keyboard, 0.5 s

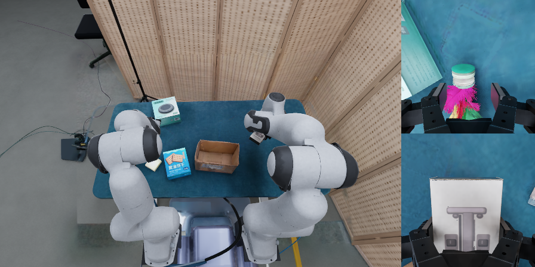R 324 1022 595, 0 100 0, 75 0 -66, 64. L -315 1099 673, 7 94 32, -20 33 -92, 52. Camera 1190, -1 86 51, 100 2 0

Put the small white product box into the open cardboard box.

R> a46 r8 s20 q6 x40 L> f25 w13 x1
